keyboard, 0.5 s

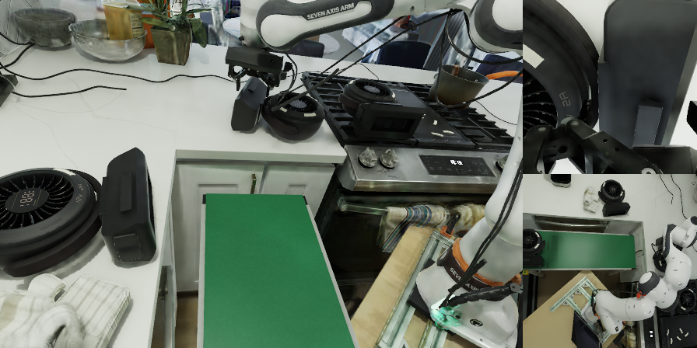R 30 368 831, 7 97 24, -98 2 19, 89. Camera 486, 10 63 77, 99 -15 0

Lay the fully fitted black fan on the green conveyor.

> f12 w3
